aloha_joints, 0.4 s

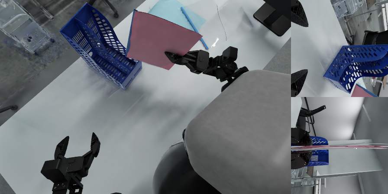R joints 19 -20 2 -113 -28 -11 45, 408 -98 279, 60 77 21, 79 -61 -1, 7. L joints -31 123 -103 -145 58 -30 19, 263 339 212, 79 -23 -57, -28 -96 0, 92. Camera 158 112 860, 20 -9 -98, -41 -91 0
[-0.537, 2.147, -1.800, -2.525, 1.007, -0.529, 0.333, 1.00, 0.331, -0.356, 0.030, -1.977, -0.483, -0.198, 0.788, 0.08]

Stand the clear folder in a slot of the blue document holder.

[-0.537, 2.147, -1.800, -2.525, 1.007, -0.529, 0.332, 1.00, 0.194, -0.365, 0.113, -1.997, -0.434, -0.066, 0.687, 0.00]
